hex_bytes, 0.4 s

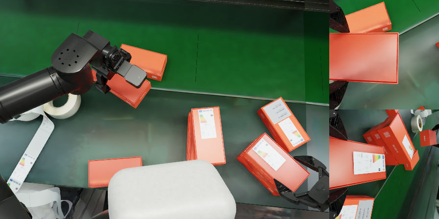R 365 969 97, -57 58 58, 72 0 70, 92. L -154 946 386, 5 100 7, -56 9 -83, 87. Camera 1126, 0 96 28, 100 0 0

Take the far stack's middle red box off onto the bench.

8008008008008008000008ACABFB827FF82795F407
